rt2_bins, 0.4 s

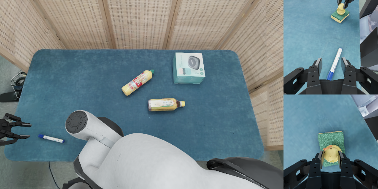R 294 166 77, 0 -2 -100, -85 52 -1, 29. L 280 496 147, 7 -64 -76, -96 -24 11, 40. Camera 222 -16 853, 36 1 -93, 7 -100 1

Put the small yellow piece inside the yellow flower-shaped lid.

0 128 128 128 128 128 128 255 128 128 128 128 128 128 136
